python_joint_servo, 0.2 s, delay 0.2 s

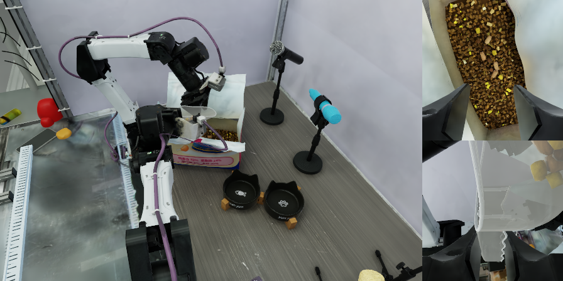R joints 81 71 55 5 20 85, 84 117 315, 46 87 -19, 4 -23 -97, 26. L joints -27 66 72 -60 8 12, 230 167 235, 44 -39 -81, -67 -74 0, 49. Camera 8 -529 843, 24 65 -72, 94 -34 0
right.servo_j([1.420, 1.247, 0.955, 0.090, 0.343, 1.486])
right.gripper.move(0.026)
left.servo_j([-0.475, 1.158, 1.250, -1.040, 0.143, 0.210])
left.gripper.move(0.049)

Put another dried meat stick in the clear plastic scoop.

right.gripper.move(0.000)
left.servo_j([-0.434, 1.363, 1.211, -0.935, 0.342, 0.573])
left.gripper.move(0.022)
